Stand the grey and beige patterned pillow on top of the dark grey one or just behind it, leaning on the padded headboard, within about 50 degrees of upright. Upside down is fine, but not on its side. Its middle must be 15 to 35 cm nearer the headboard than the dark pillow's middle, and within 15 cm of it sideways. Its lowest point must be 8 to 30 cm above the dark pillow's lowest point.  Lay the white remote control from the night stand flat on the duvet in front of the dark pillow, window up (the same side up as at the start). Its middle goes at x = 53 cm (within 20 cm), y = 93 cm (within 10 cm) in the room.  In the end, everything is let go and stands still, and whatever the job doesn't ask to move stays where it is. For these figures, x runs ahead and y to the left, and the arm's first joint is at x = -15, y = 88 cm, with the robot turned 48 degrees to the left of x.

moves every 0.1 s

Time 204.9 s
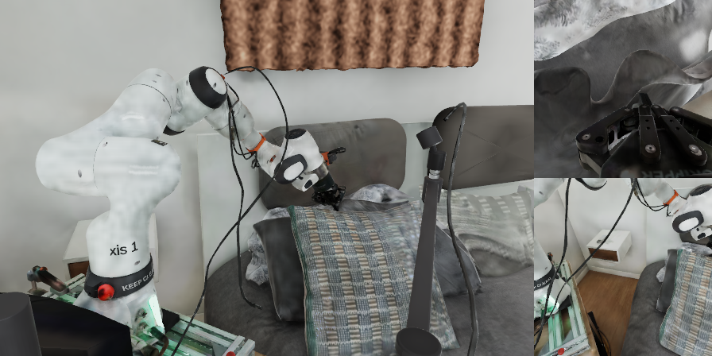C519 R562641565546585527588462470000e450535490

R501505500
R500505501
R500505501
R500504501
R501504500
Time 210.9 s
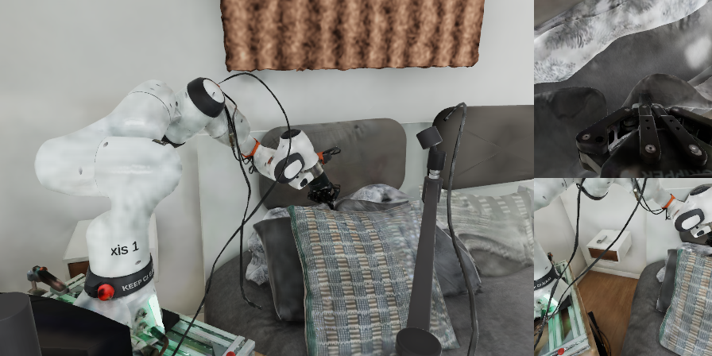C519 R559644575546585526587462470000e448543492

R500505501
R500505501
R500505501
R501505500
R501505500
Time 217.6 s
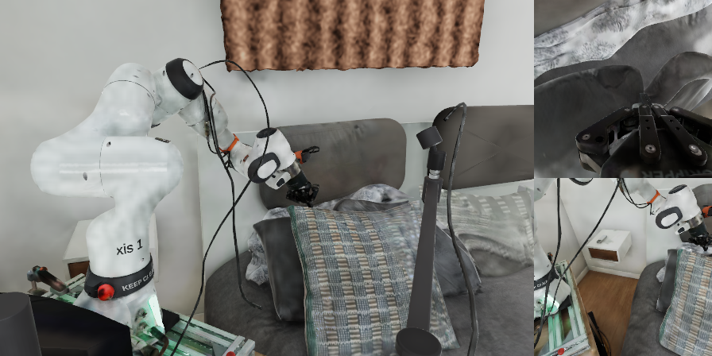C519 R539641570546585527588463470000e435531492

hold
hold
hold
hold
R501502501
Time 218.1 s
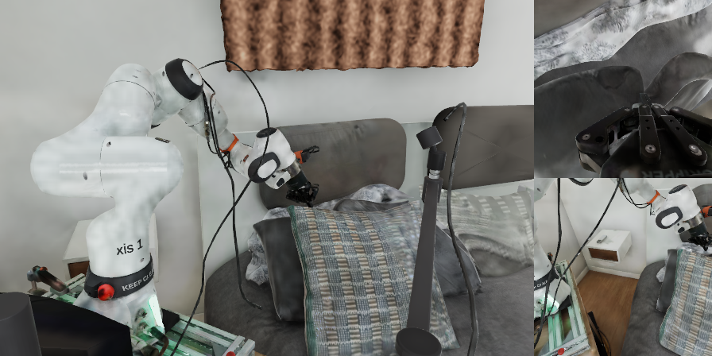C519 R539641570546585527588462470000e435531492

R500504501
R500506500
R500505500
R501504501
R501505501
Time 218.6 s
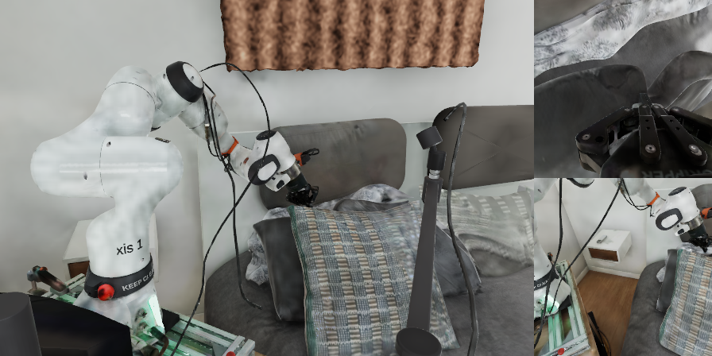C519 R539644570546585527588462470000e435533492

R501505500
R500505500
R500505501
R500505501
R501505501
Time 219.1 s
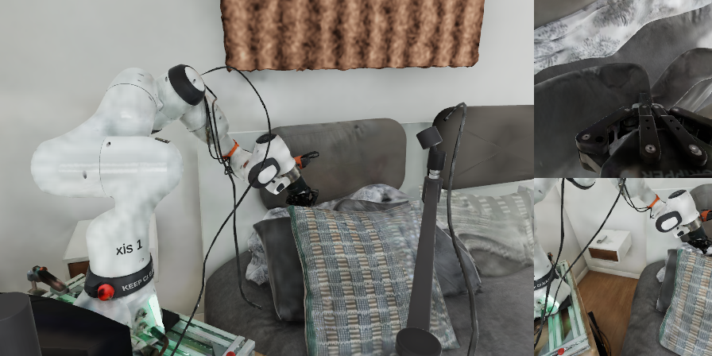C519 R539646570546585527588462470000e435535493

R500505501
R500505501
R500505501
R500505501
R500505501
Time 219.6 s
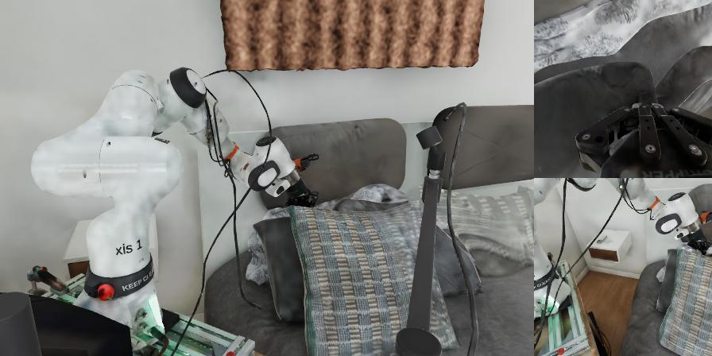C519 R539649570546585527588462470000e436536493

R501505500
R501504500
R501504501
R500505501
R500506501
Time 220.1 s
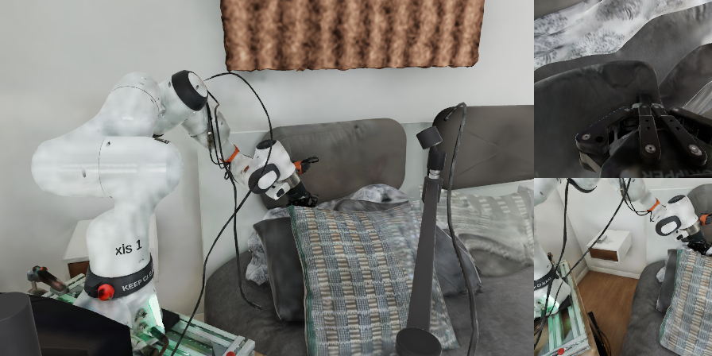C519 R539651570546585526588462470000e437538493

R500505500
R500504501
R500504501
R501505501
R501505500
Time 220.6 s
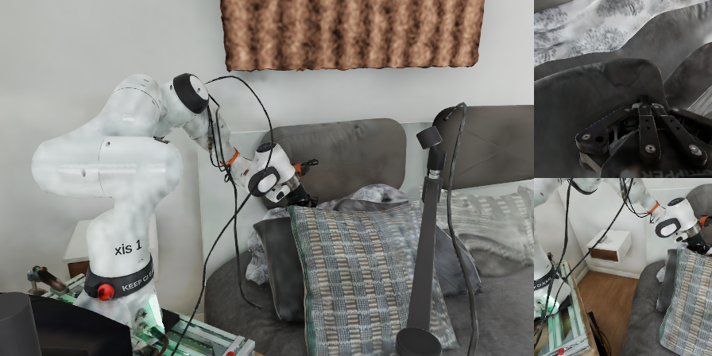C519 R539654570546585527587462470000e437540493

R501505501
R500505501
R500506500
R500500500
R500500500
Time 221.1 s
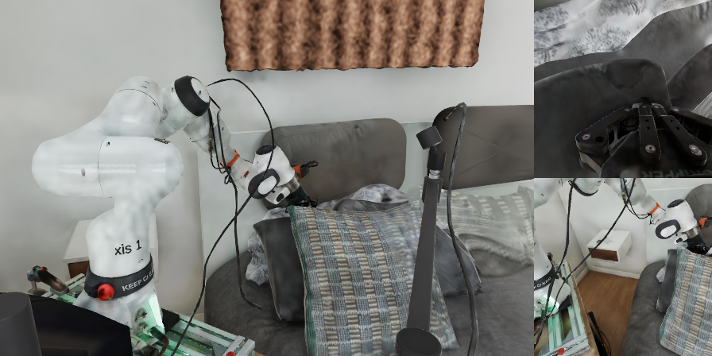C519 R539655571546585527588462470000e437540494

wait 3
R500488500
R500476500
R498468499
R497470498499499500500
R498484503499491500500
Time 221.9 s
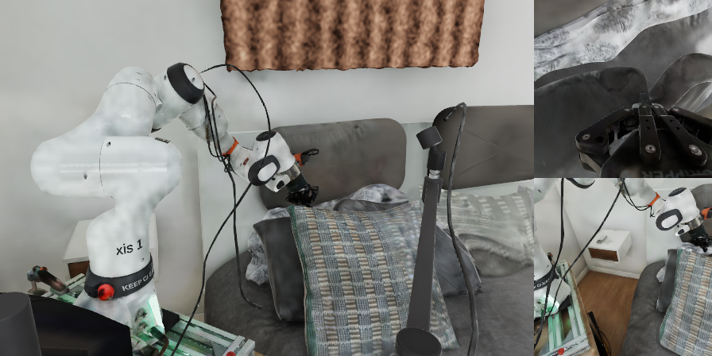C519 R539643572545585528588462472000e436533492

R497496508499483500500
R499500511501481501500
R500500512501481501500
R497505509501489501500
R499510504501497500500
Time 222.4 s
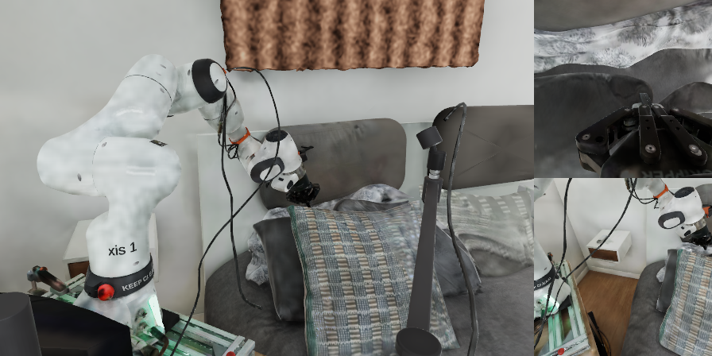C519 R538644576535585538593463497000e449527488

R499512501
R499506503
R501503501
R501504501
R500507501
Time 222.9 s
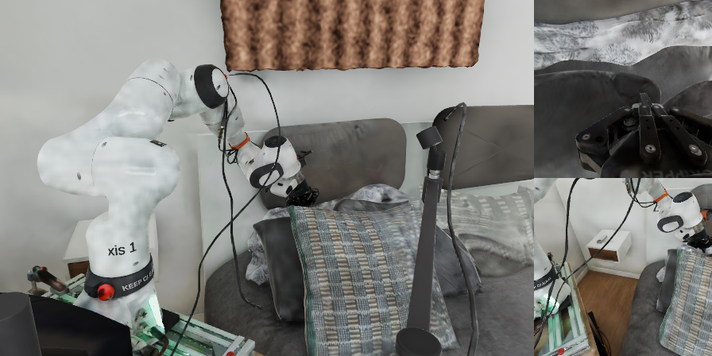C519 R538648576535585538593463497000e449530489

R500507501
R500506501
R501502501
hold
hold
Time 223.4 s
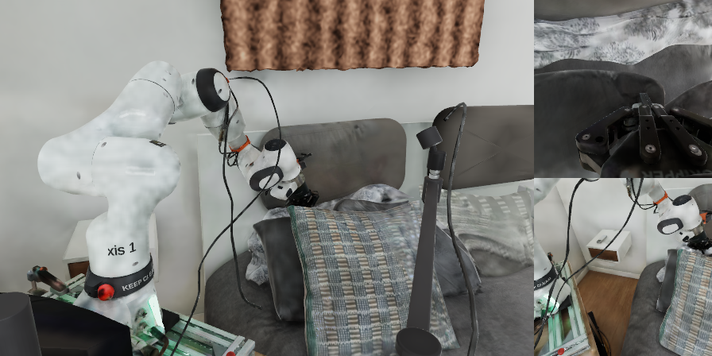C519 R538651576536585538593463497000e450532489

hold
hold
R500502500
R500504500
R500506500
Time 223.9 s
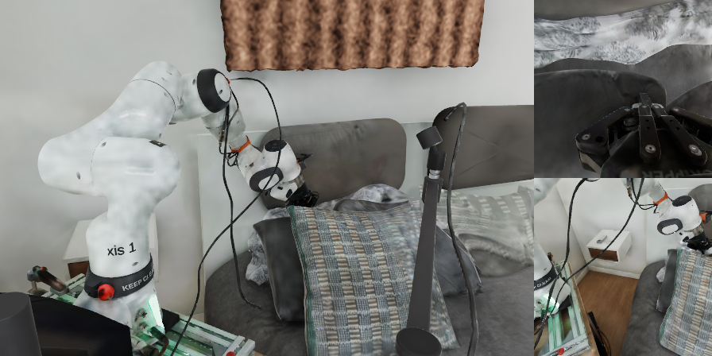C519 R537651576535585539593463497000e451533489

R501507501
R501507501
R501506501
R500506500
R500506500
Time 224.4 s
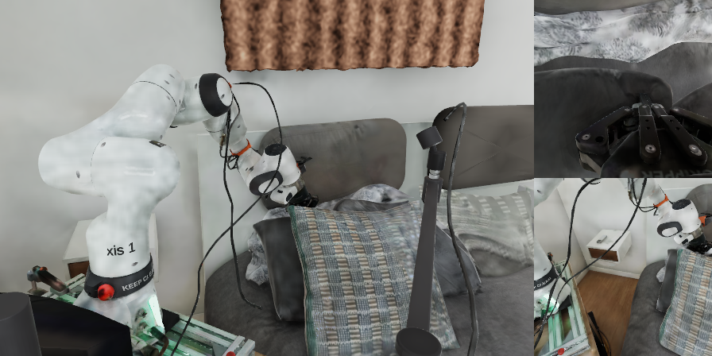C519 R537655576536585538593463497000e452535490

R500507500
R501507501
R501507501
R501506501
R500506501
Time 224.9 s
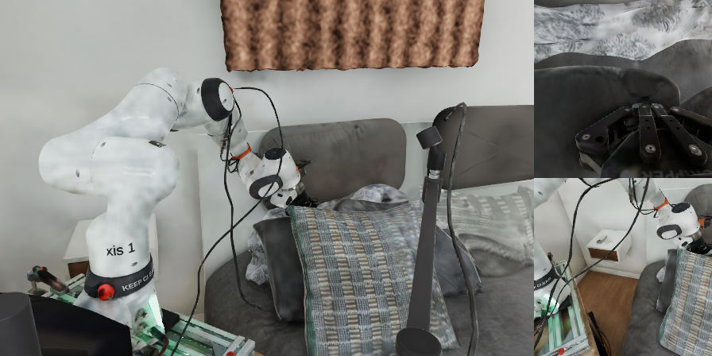C519 R537658576536585538593463497000e452538490

R500506501
R501507500
R501507500
R501506501
R500506501
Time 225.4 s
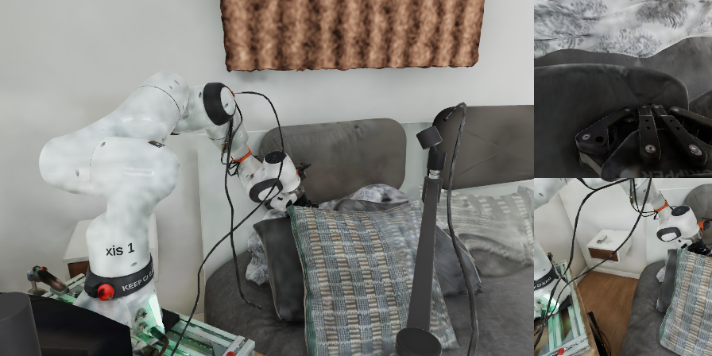C519 R537661576535585539593463497000e453540490

R500506501
R501507500
R501506501
R501507500
R500507499
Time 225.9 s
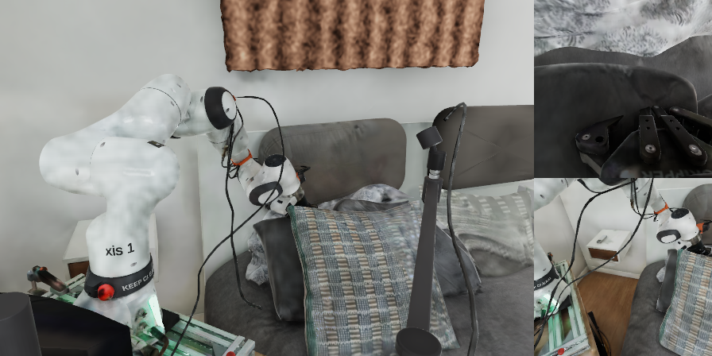C519 R537663576536585539593463497000e454542490

R501508499
R500500500
R500500500
hold
hold
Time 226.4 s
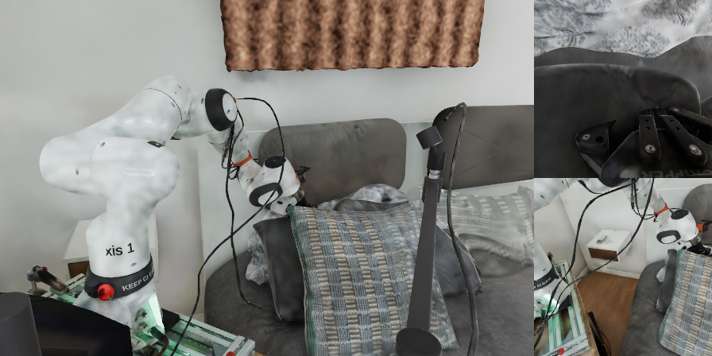C519 R537664577536585539593463497000e454542490

hold
R500490499
R500480499
R499473499
R498474499
R499477500
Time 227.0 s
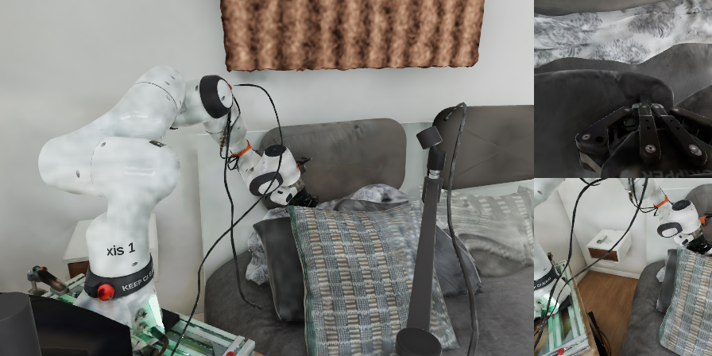C519 R538654577536585539593462497000e451536490

R498477501
R498487504
R498498505
R499505506
R499504507
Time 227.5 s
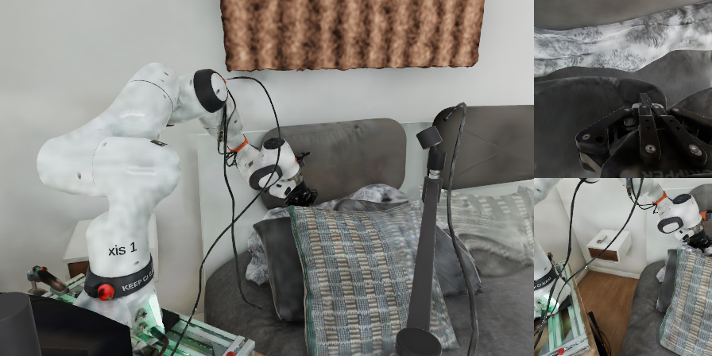C519 R536650579536585539593463497000e448533490

R499502508
R500501506
R501501503
hold
hold
hold
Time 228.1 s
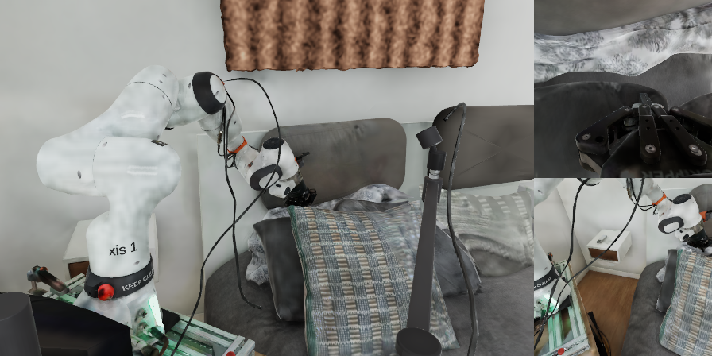C519 R536651581536585539593463497000e448535491

hold
R500503500
R500506500
R500507500
R500506501
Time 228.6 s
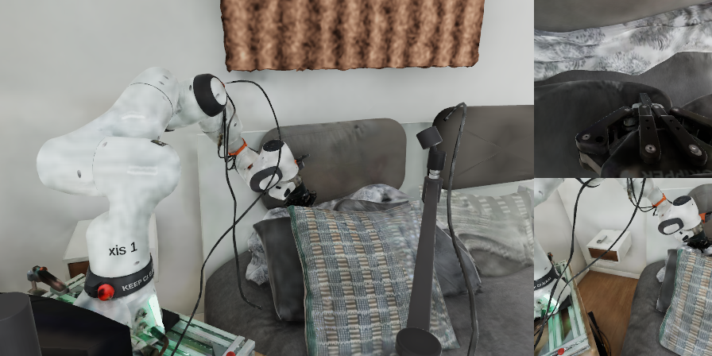C519 R536653581536585538593463497000e448537491

R500505501
R500506501
R501506501
R501506501
R500506501
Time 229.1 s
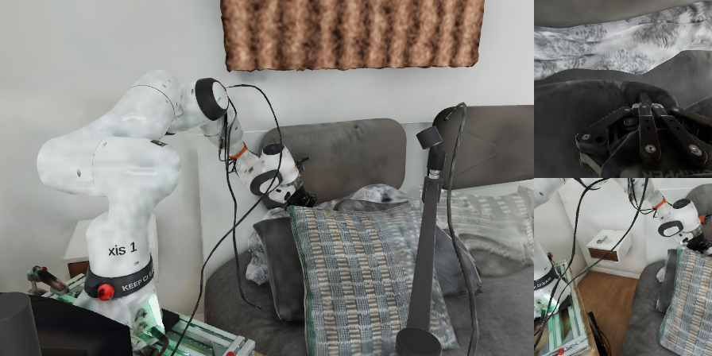C519 R536655581536585538593463497000e449539491

R500506501
R500506501
R500505501
R500506500
R500506500
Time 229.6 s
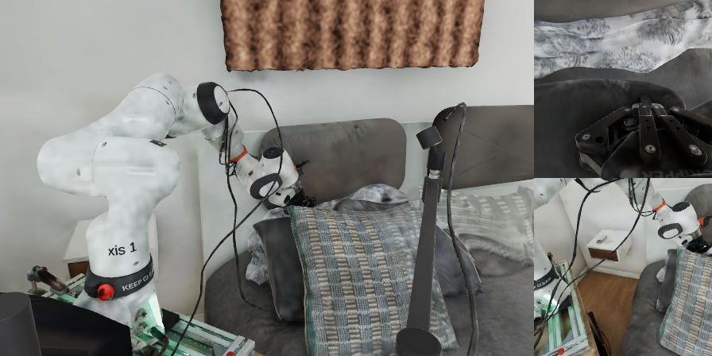C519 R536659581536585538593463497000e449541492

R500506501
R500505501
R500506501
R501506500
R501506501
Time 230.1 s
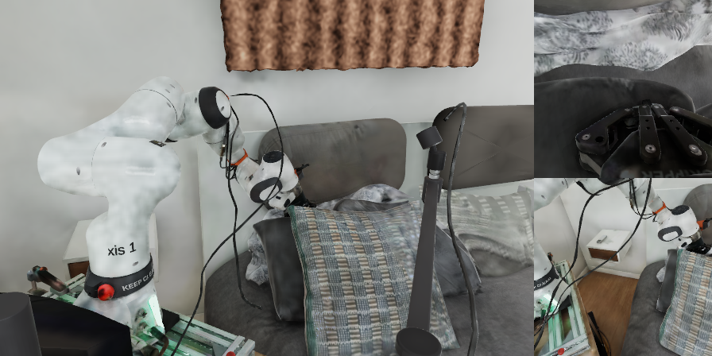C519 R536662581536585538593463497000e450544492

R500505501
R499506501
R500506500
R500506501
R501506501
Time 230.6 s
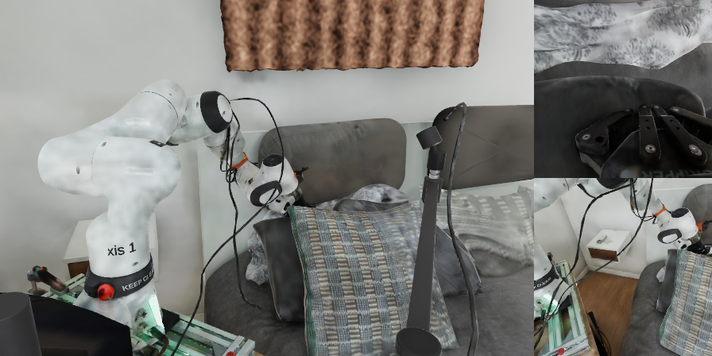C519 R536665581536585538593463497000e451547492

R500506501
R500506500
R500505501
R500505501
R501503501
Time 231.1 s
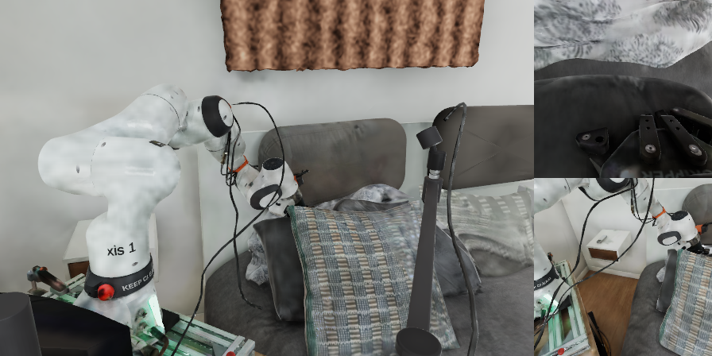C519 R536668581536585538593463497000e451549492

hold
hold
hold
hold
R500488500
R500476500
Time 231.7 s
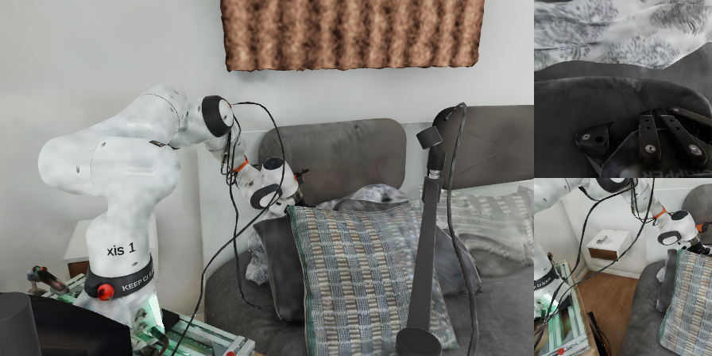C519 R537667581536585539593462497000e451549492

R498468499
R497470498
R498473497
R499472497
R499471498
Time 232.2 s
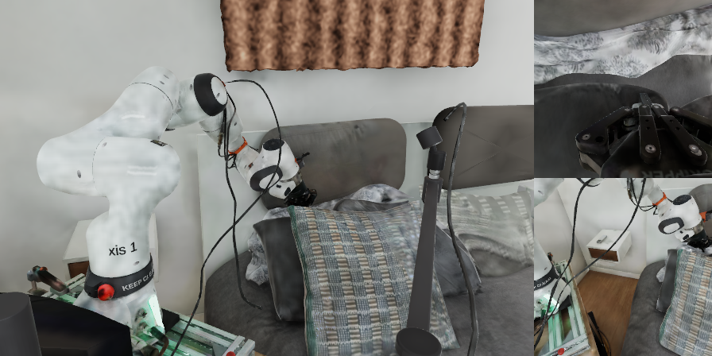C519 R536651581536585539593462497000e448536491

R499471498
R488483490
R476493482
R469500477
R470499478
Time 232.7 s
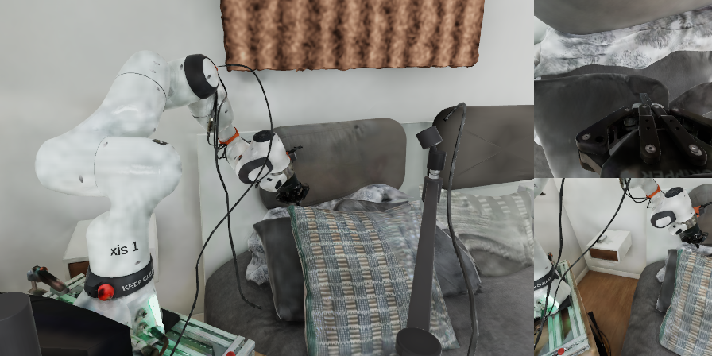C519 R527643575536585539593462497000e444524488

R484498486
R487499488
R485500489
R481500486
R489498492
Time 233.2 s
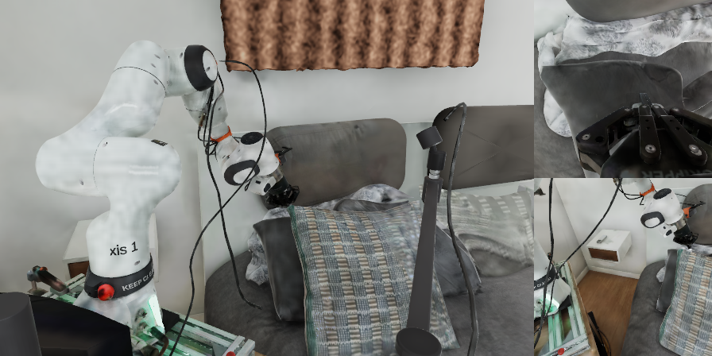C519 R519643569536585539593462497000e443518485

R498505497
R501511498
R500513499
R500506500
R500504501
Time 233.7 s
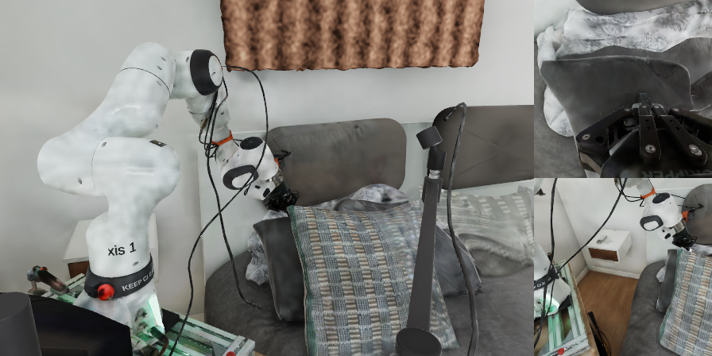C519 R519647568536585539593462497000e446519486

R500505501
R500508500
R501508500
R500507501
R500504501
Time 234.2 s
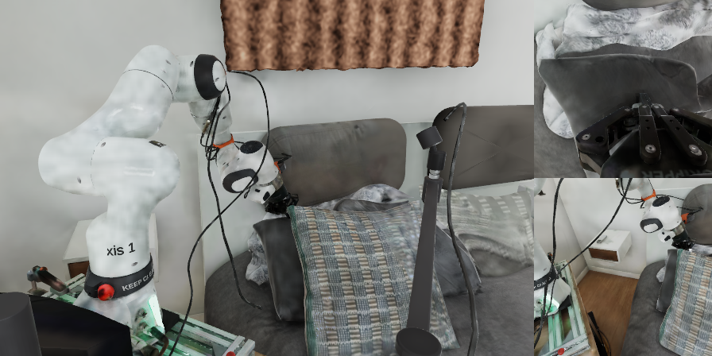C519 R519650568536585538593463497000e448521486

R500501500
hold
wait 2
R500502500
R500504500
R500506500
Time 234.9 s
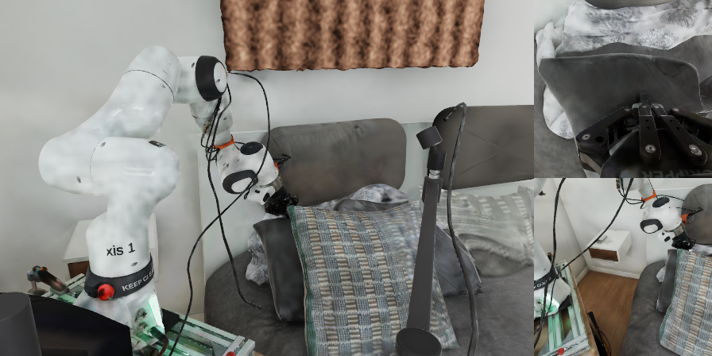C519 R519652568535585539593463497000e449522486

R501507501
R501507501
R501507501
R501507500
R501507501
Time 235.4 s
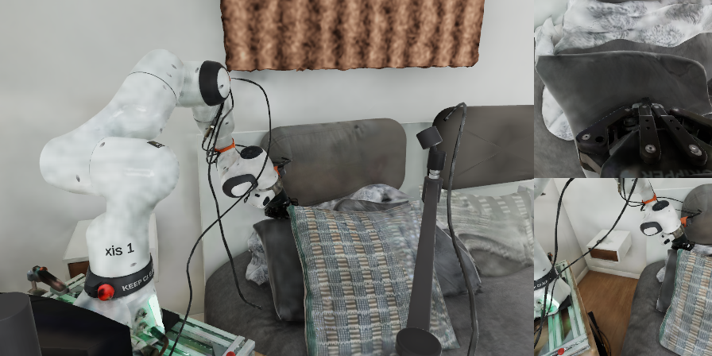C519 R519655568536585538593463497000e450525487

R501507501
R501506501
R500506501
R501506501
R501507501
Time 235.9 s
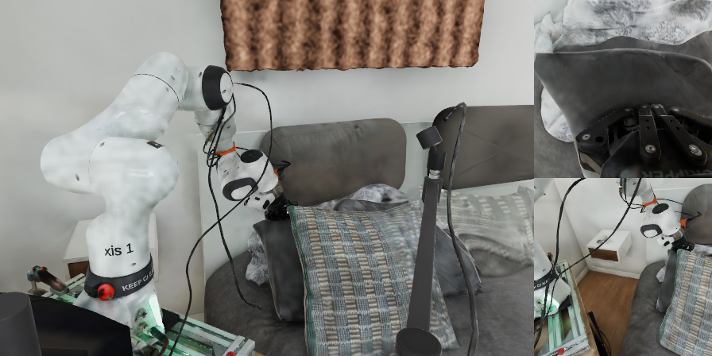C519 R519658568536585538593463497000e452527487

R501507500
R501507500
R501507501
R500507501
R501508500
